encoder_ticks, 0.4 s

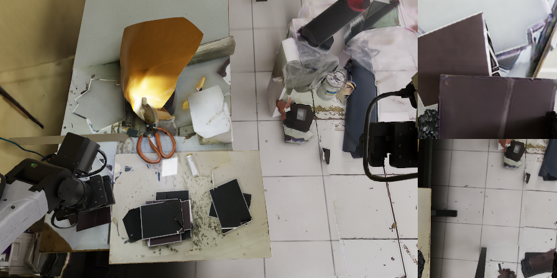R joints -13 77 98 -85 -7 -11, 271 -348 305, 46 3 -89, 1 -100 -2, 94. L joints -19 86 54 -53 -4 -35, 247 237 61, 9 5 -99, 26 -96 -2, 78. Camera 74 -30 799, 40 -2 -92, -4 -100 0
1903,2920,3160,1083,1972,1919,94,1831,3028,2657,1441,2001,1652,78

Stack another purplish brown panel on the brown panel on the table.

1903,2920,3160,1083,1972,1919,94,1946,3003,2613,1520,2040,1995,66
